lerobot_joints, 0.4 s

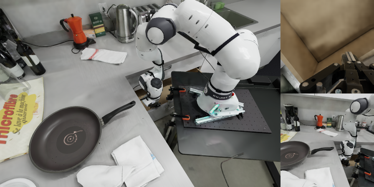R joints -19 65 -4 -116 -148 173 43, 315 -126 162, 3 -15 -99, -100 7 -4, 0. Camera 360 507 1100, 5 -64 -77, -100 -7 0
{"j1.pos": -18.8, "j2.pos": 65.3, "j3.pos": -4.0, "j4.pos": -115.7, "j5.pos": -148.5, "j6.pos": 172.9, "j7.pos": 42.9, "grip.pos": 0}

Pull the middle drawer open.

{"j1.pos": -19.6, "j2.pos": 65.1, "j3.pos": -3.3, "j4.pos": -116.9, "j5.pos": -146.9, "j6.pos": 173.4, "j7.pos": 40.6, "grip.pos": 0}
